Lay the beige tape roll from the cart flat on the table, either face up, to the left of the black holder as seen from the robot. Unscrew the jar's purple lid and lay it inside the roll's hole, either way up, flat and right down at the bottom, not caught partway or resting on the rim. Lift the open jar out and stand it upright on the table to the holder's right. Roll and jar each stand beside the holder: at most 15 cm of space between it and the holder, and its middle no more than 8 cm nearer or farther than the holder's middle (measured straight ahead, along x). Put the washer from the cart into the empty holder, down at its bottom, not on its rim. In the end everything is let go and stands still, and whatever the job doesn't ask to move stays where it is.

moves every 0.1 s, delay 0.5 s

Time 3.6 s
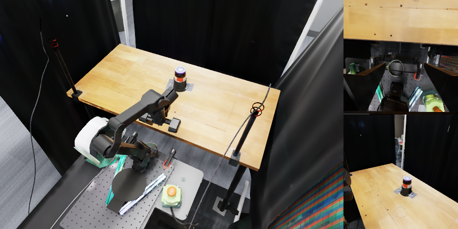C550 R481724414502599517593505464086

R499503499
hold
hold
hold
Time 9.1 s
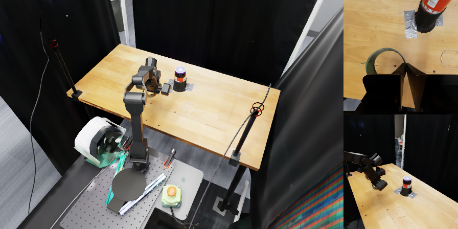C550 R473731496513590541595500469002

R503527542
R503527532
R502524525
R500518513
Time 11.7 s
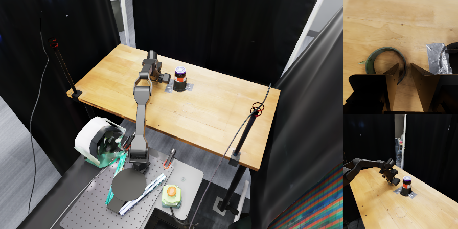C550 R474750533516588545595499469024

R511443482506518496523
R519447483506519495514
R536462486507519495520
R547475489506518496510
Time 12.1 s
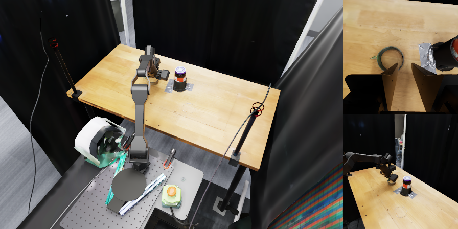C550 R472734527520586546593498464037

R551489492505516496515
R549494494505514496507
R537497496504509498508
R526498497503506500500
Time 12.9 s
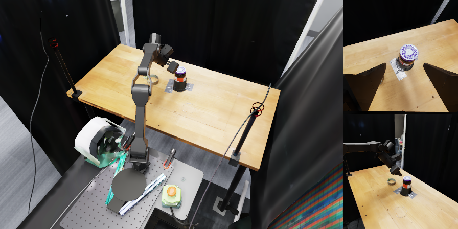C550 R499710519551575543568497426083

hold
hold
R504505504
R506511508
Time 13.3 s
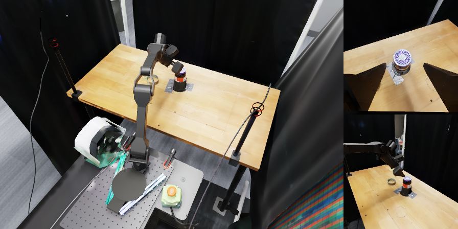C550 R502709518551574543566498425084

R511517513
R512520515499500499500
R511519513
R510515510
R508511508
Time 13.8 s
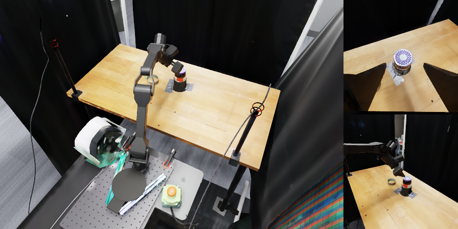C550 R503711520551574543566499425084

R508509507
R504505504500500500460
R501503502500500500460
R500500500500500500460
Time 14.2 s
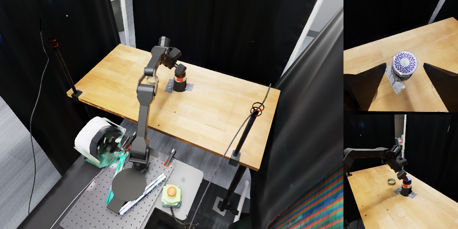C550 R507719525552574542566497425084

R500500500500500500460
R500501500500500500460
R500500500500500500460
hold
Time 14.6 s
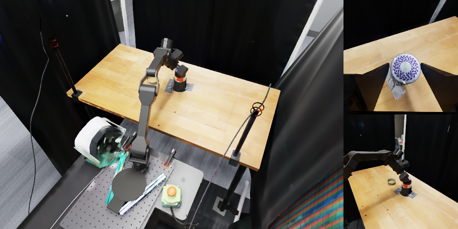C550 R509721526552574542566498424063

hold
hold
hold
R500502500
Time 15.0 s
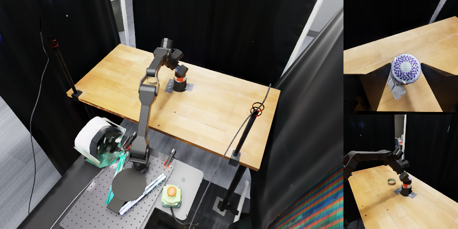C550 R509721526552574542566498425062

R500506500
R500505500500491500490
R499504500499482500490
R498504501499473500490
R497503501499468500490
R498505500499464500490
R497504500499462500490
R497504500499463500490
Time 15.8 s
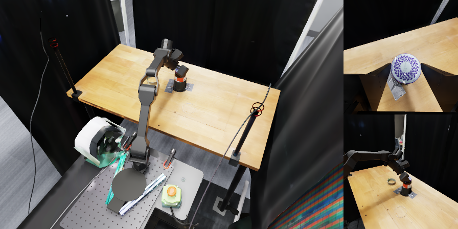C550 R509721526547574549574498432062

R496504500499464501490
R497505500499471501490
R497504500500476500490
R497502500500487500514
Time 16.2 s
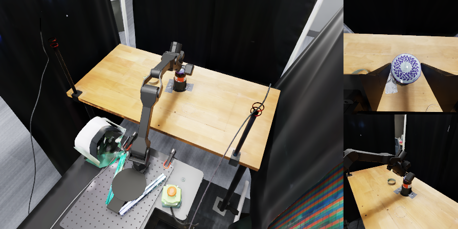C550 R509721527518574564596499473062

R499500499499496501513
R499500500499507501512
R500499500499515501500
R501500500500524500500
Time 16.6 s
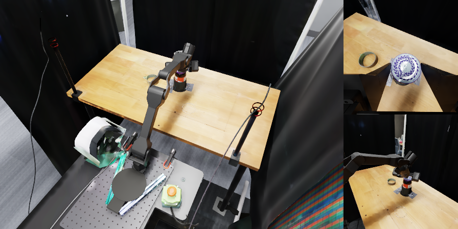C550 R508721527490574567599501515062

R501499500500529500500
R502499500500531500500
R502499499500531500500
R503499499500526500500
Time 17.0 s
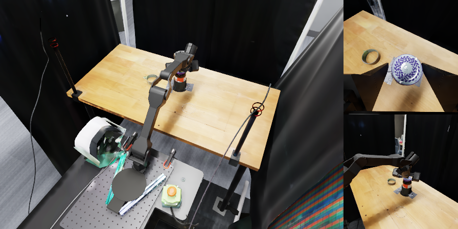C550 R508721527492575566600502510073

R502500499500521500500
R500500500500511500460
R501501499500504500460
R500501499500500500460
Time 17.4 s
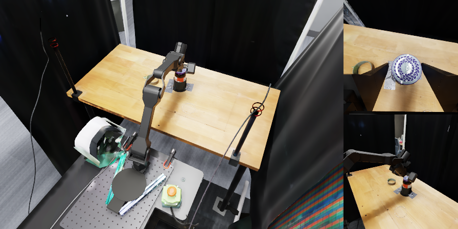C550 R508721527521575563595500469073

R500501500499500500460
R499501500499500500460
R500501500500500500460
R499502500500492500490
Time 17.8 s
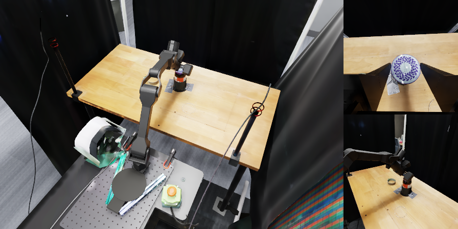C550 R509721527533575558587499452061

R499502500500485500490
R498501500500476500490
R498501501500471500490
R498501500499469500490
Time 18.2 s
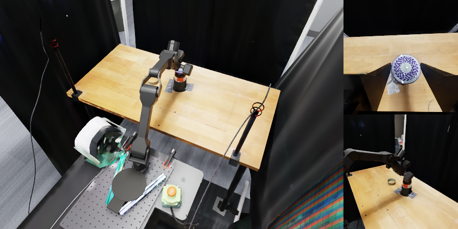C550 R509721527533575558588499452061

R498500500499469500490
R498500500500474500490
R498500500500479500490
R498496502500489500490
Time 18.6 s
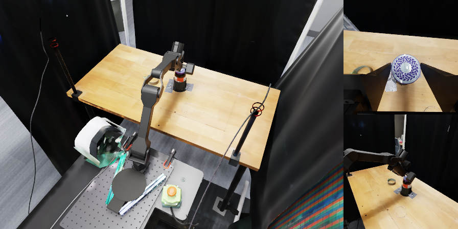C550 R508720527514574565598500479061

R500493503500496500490
R500490502500506501490
R501488501500512500490
R501492500500509500490
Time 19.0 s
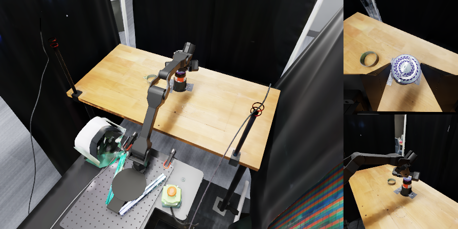C550 R508720527489574566599501516061

R500496500
hold
hold
hold
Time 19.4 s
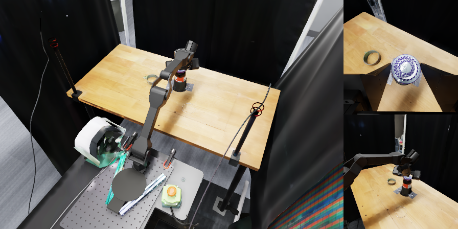C550 R508718527491575566599502511061

hold
R491499503500501500490
R482498505
R465500509500504500490
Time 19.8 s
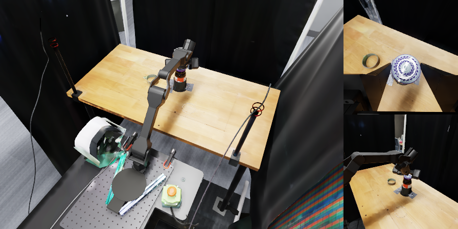C550 R508717527493575566600502509061

R455500511500506500490
R447503513500506500490
R444504514500506500490
R448512513500506500490
R451520512500505500490
R461532510
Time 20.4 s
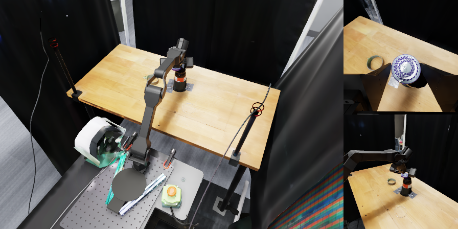C550 R496717531496575566600501504061

R469541508
R480541506
R486539503
R494533501
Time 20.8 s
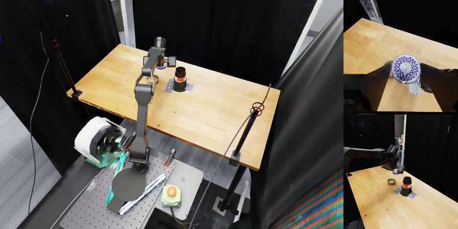C550 R474721536501575566600500498061

R499528501
R501519500
R501513500
R501507500
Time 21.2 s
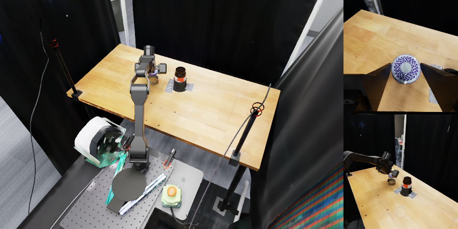C550 R464737538502575566600500497061

R501502500
hold
hold
R501499500500500500514
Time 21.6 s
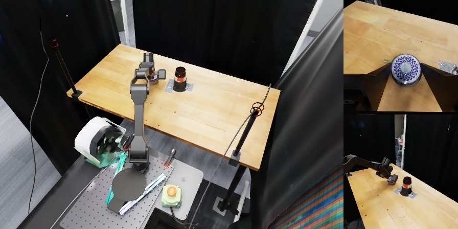C550 R464745538502575566600500497061

R501497500500500500514
R500498500500500500513
R500497501
hold
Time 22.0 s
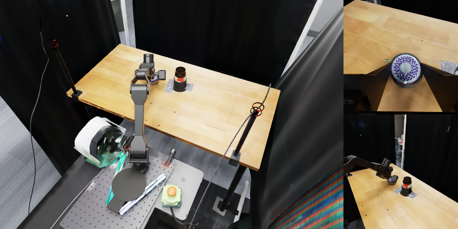C550 R464746538502575566600500497061

hold
hold
hold
hold
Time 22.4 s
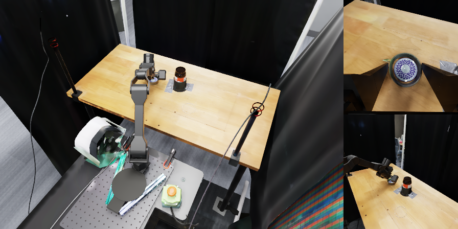C550 R464745538502575566600500497073

R499492494
R500484489
R500470480
R500461474
R503454468500501500500
R507452466
R525461467500506500505
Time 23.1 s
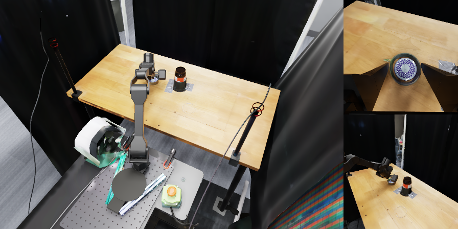C550 R464742536502575566600500497073

R541470470501509500505
R553481474501512500506
R556486478501512499500
R558491482501513499506
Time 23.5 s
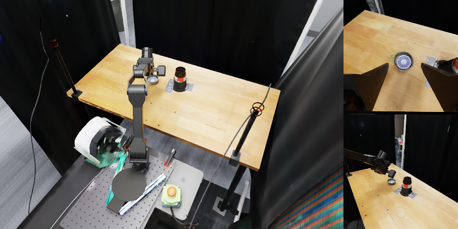C550 R465724525503575567600500496073

R558493484501512500500
R546507500501509500500
R534520515501506500500
R518529526
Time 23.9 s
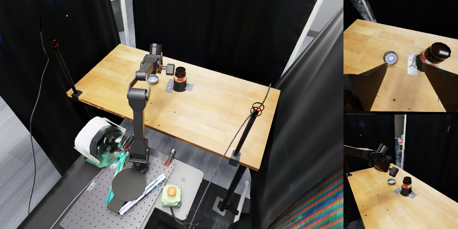C550 R484714514513573567598500481081

R513529528
R509524523
R505519518
R504513514
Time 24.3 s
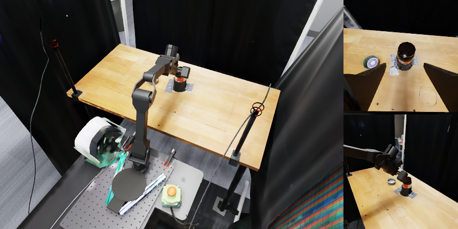C550 R503716514523572565595499468084

R503512512
R502507507500500500460
R501503502500500500460
R500499501500500500460
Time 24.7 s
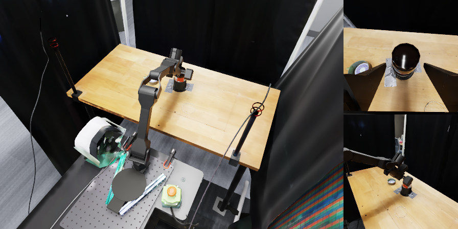C550 R507726522523573565594500467084

R499500500500499500460
R500500500500500500460
R500501500500500500460
hold
